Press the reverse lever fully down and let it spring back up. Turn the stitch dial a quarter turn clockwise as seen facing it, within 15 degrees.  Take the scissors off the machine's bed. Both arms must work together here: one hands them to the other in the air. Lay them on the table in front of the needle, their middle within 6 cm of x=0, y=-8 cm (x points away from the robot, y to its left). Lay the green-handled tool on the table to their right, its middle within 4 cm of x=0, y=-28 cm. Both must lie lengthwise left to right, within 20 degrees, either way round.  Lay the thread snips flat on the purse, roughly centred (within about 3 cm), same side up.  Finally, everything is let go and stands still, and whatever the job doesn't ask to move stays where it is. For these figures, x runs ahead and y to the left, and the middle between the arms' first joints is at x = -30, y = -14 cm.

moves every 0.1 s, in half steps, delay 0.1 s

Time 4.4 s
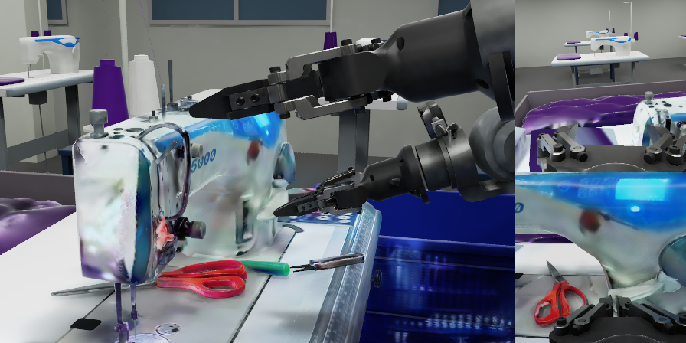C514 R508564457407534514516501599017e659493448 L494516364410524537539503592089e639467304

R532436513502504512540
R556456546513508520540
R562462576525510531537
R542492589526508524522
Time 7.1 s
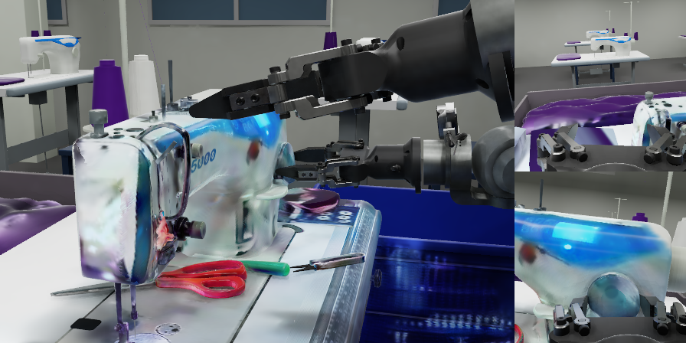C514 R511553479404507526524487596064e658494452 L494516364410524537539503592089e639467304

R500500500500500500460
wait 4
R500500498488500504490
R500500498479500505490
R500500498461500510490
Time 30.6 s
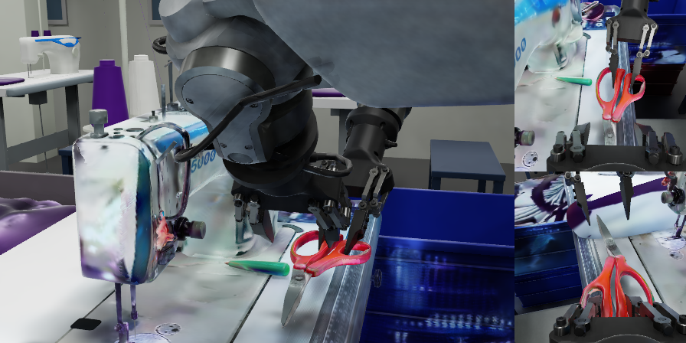C514 R523567424467564431410501544031e565444529 L514556402518570569597500474058e555490283

L499502506
hold
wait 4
L504512512
L507524521
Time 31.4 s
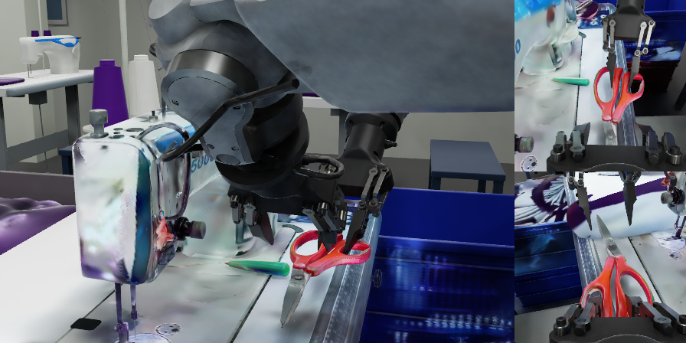C514 R523567424467564431410501544031e565444529 L514557404520571568596500472058e552493285

L510532527500498500500
L508532527
L510526523
L507522517
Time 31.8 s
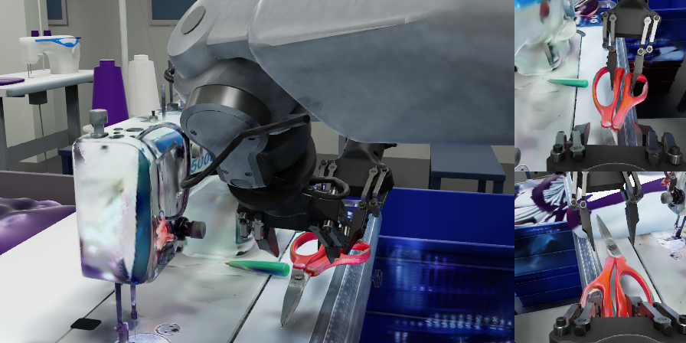C514 R523567424467564431410501544031e565444529 L516563409520570568596500472058e553496289

L502518516
L502518516
L501510508
hold
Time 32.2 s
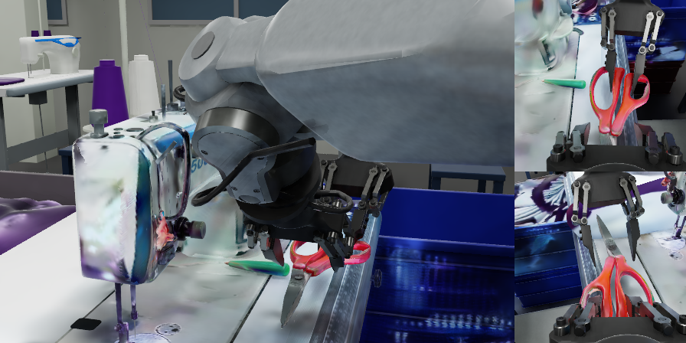C514 R523567424467564431410501544031e565444529 L517567412520570568596500472058e553498292

hold
hold
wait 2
L498500500500498500460
L498500500500498500460
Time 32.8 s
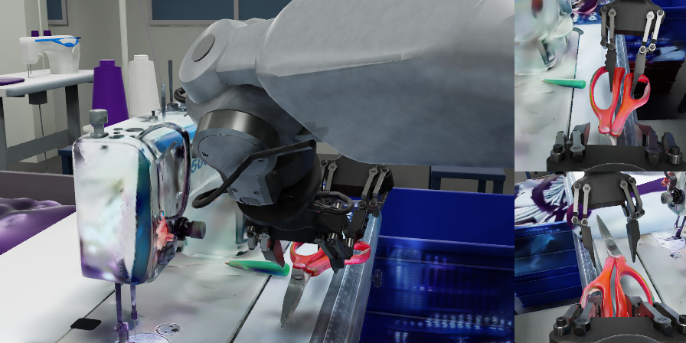C514 R523567424467564431410501544031e565444529 L517567412519570568596500472053e553499292

L500500500500500500460
L500500500500500500467
L500500500500500500467
L500500500500500500467
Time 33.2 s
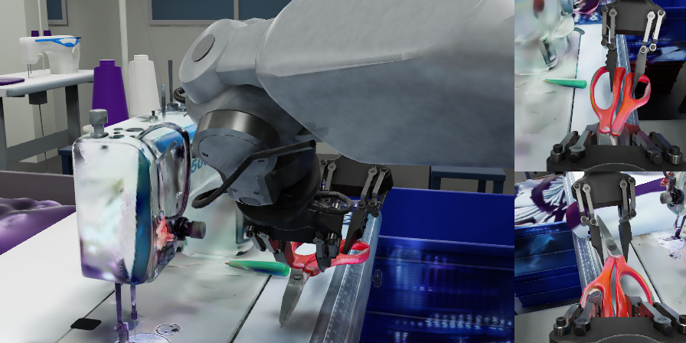C514 R523567424467564431410501544031e565444529 L517566412519570568596500473034e553499292

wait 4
R502500500500500500514
R500500500500500500514
R500500500500500500511
hold
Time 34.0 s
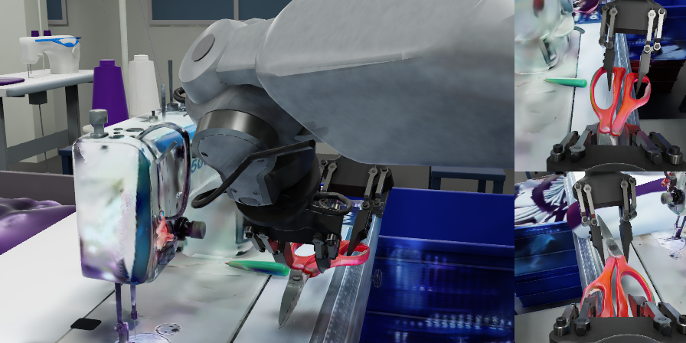C514 R523567424467564431410501544043e566443529 L516567412519571568596501473034e553499292

hold
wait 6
R503482510
R509464519
R505466534502514500500
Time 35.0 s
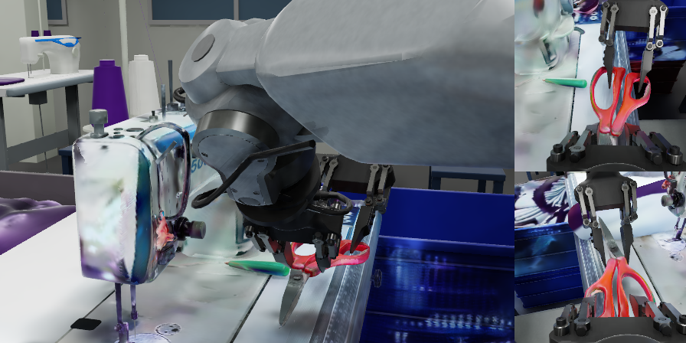C514 R524564425467564430410501543043e568442530 L516567412519571568596500473034e553499292

R500474540502524500500
R498494543504538497500 L491520497500492500490
R491510546504548497500 L481542495500484500490
R497522535501550494500 L485550492500484498490
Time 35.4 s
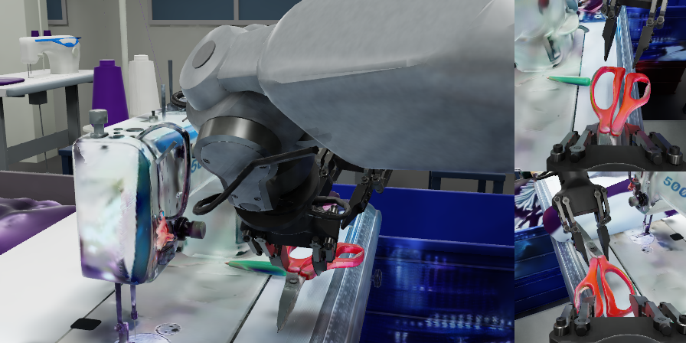C514 R522561433453566441421499561043e577440533 L515569412516570569597501477034e554499292

R496526529501552494500 L487546494500488498490
R496528517501550494500 L491536497500492500490
R499530506501548494500 L496530499500494500490
R496530503499548494500 L498526500
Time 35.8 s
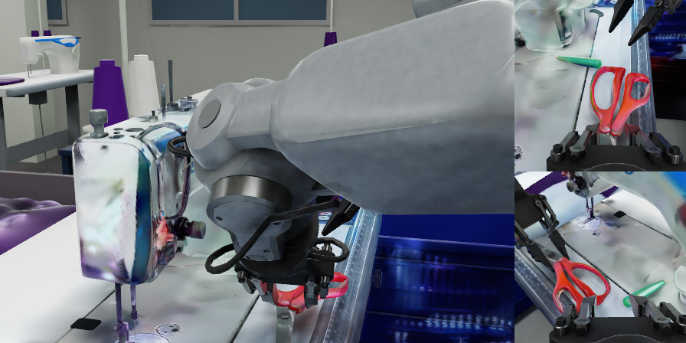C514 R518567443434569468455499590043e575451530 L512578411511570570599500485034e558501294

R496532499499548494500 L496526501500496500490
R493530497499550496500 L498516500
R491530491497550496500 L502506500
R492528485496544499500
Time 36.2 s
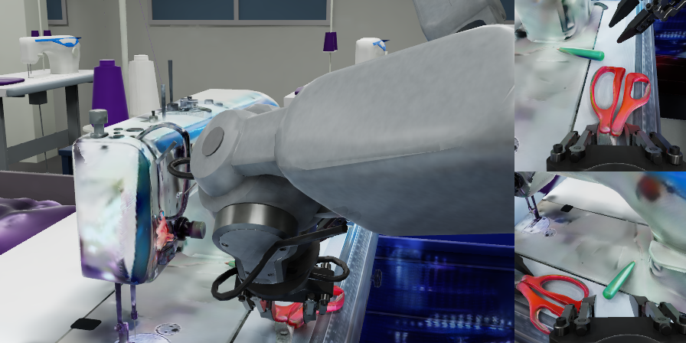C514 R516571446429570492488499599043e568464524 L512581411510570570599500487034e559502295

R488524486496542501500
R492520487498532498500
R494514485498520500500e512550472
R497506492500508500500e521528489
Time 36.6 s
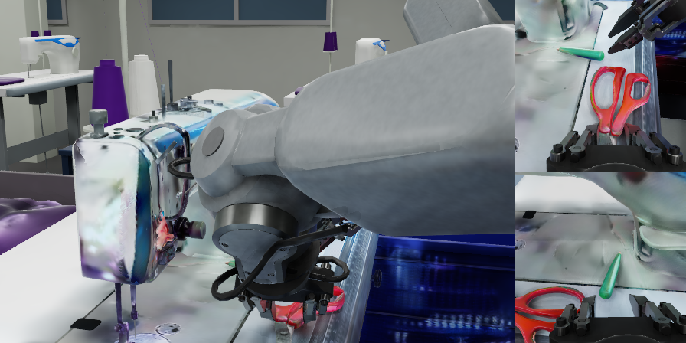C514 R514575445430570511515500599043e564477515 L512581411509570570599500487034e559502295

R504506499
hold
hold
hold
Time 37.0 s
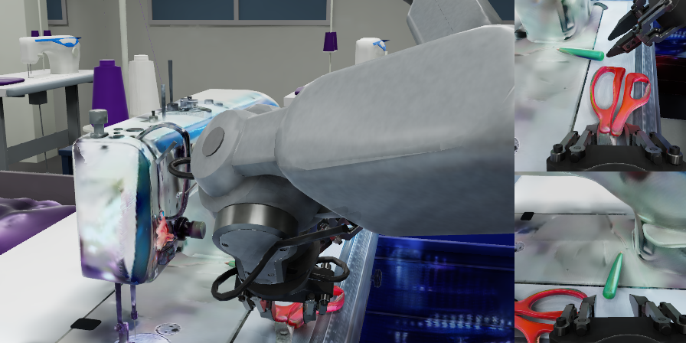C514 R514576445430571512518500598043e566480514 L512581411509570570599500487034e559502295

R483506507500500500507 L500500500500500500517
R465508509500500500507 L500500500500500500517
R453506513500502502505 L500500500500500500515
R455506511e506502501 L500500500500500500505
R466510505e510506500
